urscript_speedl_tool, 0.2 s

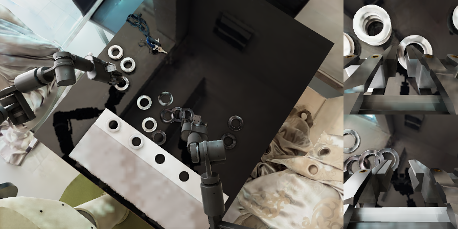R 96 1140 196, 8 89 45, 98 1 -20, 28. L -237 1166 398, 37 92 11, 29 0 -96, 14. Camera 1202, 0 98 19, 100 0 0

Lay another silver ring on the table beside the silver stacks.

speedl(in_tool([-0.211, -0.311, -0.027, 0.34, -0.30, -0.77]), a=5) # right
rq_move(153) # right
speedl(in_tool([0.000, 0.000, 0.000, 0.00, 0.00, 0.00]), a=5) # left
rq_move(218) # left
